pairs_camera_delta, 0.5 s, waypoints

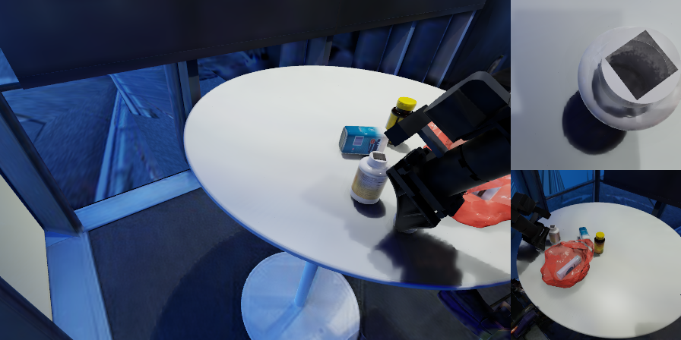R 257 85 468, -36 42 83, 75 -40 53, 36. Camera 371, 4 -77 -64

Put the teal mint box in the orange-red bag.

position x=+0 y=+0 z=+0 grip=+20
